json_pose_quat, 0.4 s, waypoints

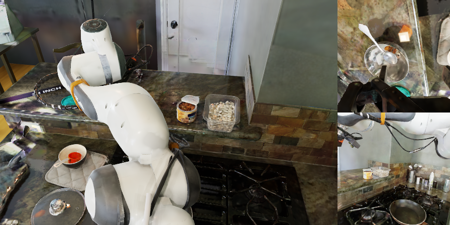R 738 391 320, 36 19 -91, -92 23 -32, 80. Camera -46 -3 882, 78 14 -61, 18 -98 0
{"arm": {"position": [0.738, 0.391, 0.320], "rotation": [0.205, -0.619, 0.757, -0.041], "gripper": 0.080}}

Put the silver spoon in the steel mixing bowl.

{"done": true}
